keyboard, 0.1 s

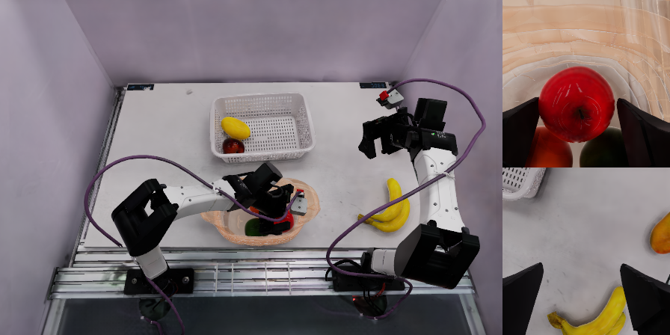R 338 742 516, -33 65 68, 91 1 42, 84. L 75 902 339, 68 72 -13, -16 -3 -99, 84. Camera 959, -2 86 50, 100 2 0

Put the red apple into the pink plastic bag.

L> d1 r2
